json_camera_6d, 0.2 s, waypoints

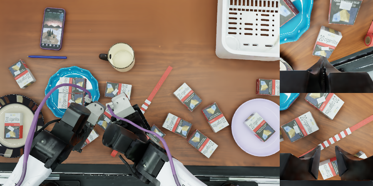R -25 85 752, -23 -49 84, 88 -46 -3, 34. L -198 145 761, 9 -3 100, 84 53 -5, 0. Camera 844, -2 -8 -100
{"right": {"position": [-0.025, 0.085, 0.752], "rotation": [-0.408, -0.739, -0.536, 0.885, -0.465, -0.033], "gripper": 0.034}, "left": {"position": [-0.198, 0.145, 0.761], "rotation": [0.529, -0.845, -0.075, 0.844, 0.533, -0.054], "gripper": 0.000}}

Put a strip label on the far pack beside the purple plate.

{"right": {"position": [-0.007, 0.074, 0.760], "rotation": [-0.200, -0.877, -0.436, 0.974, -0.226, 0.008], "gripper": 0.035}, "left": {"position": [-0.198, 0.145, 0.761], "rotation": [0.529, -0.845, -0.075, 0.844, 0.533, -0.054], "gripper": 0.000}}
